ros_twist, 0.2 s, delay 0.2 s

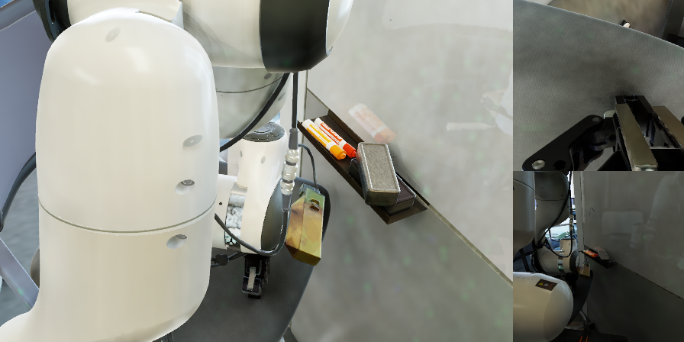R 401 45 -23, -1 2 -100, -98 -21 1, 16. Camera -151 -167 765, 70 27 -66, 36 -93 0

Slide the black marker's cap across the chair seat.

twist: {linear: {x: 0.000, y: 0.000, z: 0.000}, angular: {x: 0.00, y: 0.00, z: 0.02}}
gripper: {position: 0.000}
